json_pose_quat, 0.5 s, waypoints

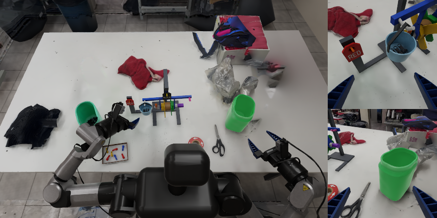R 244 -418 245, 90 35 -28, 37 -93 2, 102. L 403 233 196, 68 -48 -55, -53 -84 9, 102. Camera -125 43 1157, 51 0 -86, -1 -100 -1
{"right": {"position": [0.244, -0.418, 0.245], "rotation": [0.103, -0.785, -0.157, -0.591], "gripper": 0.102}, "left": {"position": [0.403, 0.233, 0.196], "rotation": [0.167, 0.851, -0.224, 0.444], "gripper": 0.102}}

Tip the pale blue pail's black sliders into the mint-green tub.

{"left": {"position": [0.422, 0.172, 0.190], "rotation": [0.143, 0.842, -0.256, 0.453]}}
